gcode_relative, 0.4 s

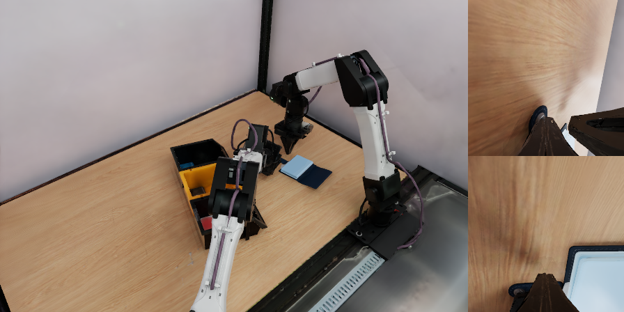R 357 -326 26, -8 14 -99, -98 -19 5, 0. L 368 -283 13, 18 -81 -56, 8 -55 83, 0. Camera -245 431 796, 58 -50 -64, -65 -76 0

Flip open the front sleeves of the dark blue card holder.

T1 G91 G1 X-0.2 Y0.0 Z-0.8
T2 G91 G1 X0.0 Y0.0 Z0.0 A0.0 B0.0 C0.0 S0.3
